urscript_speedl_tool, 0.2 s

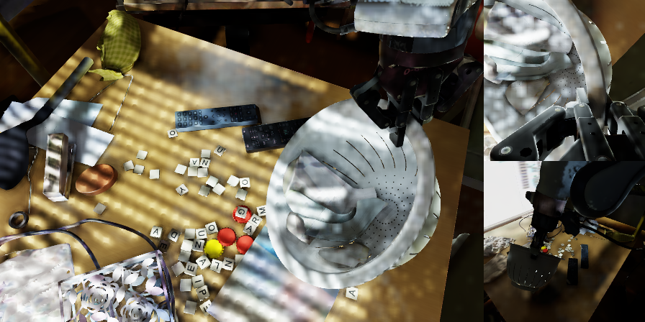R 197 330 202, 23 94 -27, 96 -17 21, 16. Camera 554, -1 89 45, 100 1 0

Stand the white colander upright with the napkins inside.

speedl(in_tool([0.000, 0.000, 0.000, 0.00, 0.00, 0.00]), a=5)
rq_move(254)
